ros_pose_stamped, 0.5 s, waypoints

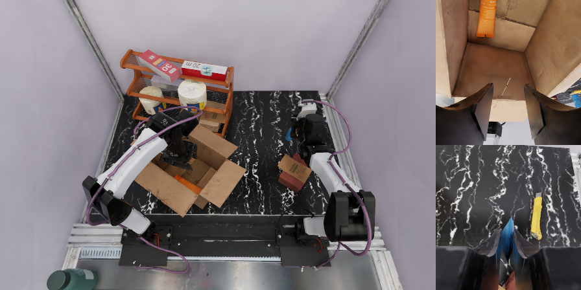R 417 -297 186, 92 1 -38, 4 -100 5, 11. L 218 124 221, 11 1 -99, 95 -30 10, 44. Camera -159 2 975, 51 3 -86, 1 -100 -2
right_pose: {position: {x: 0.4167, y: -0.2968, z: 0.1858}, orientation: {x: 0.832, y: 0.030, z: 0.554, w: 0.013}}
right_gripper: {position: 0.0112}
left_pose: {position: {x: 0.2180, y: 0.1236, z: 0.2213}, orientation: {x: 0.804, y: 0.592, z: 0.045, w: 0.030}}
left_gripper: {position: 0.0436}

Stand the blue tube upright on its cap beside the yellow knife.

right_pose: {position: {x: 0.4173, y: -0.3001, z: 0.1438}, orientation: {x: 0.843, y: 0.005, z: 0.537, w: -0.004}}
right_gripper: {position: 0.0000}
left_gripper: {position: 0.0443}
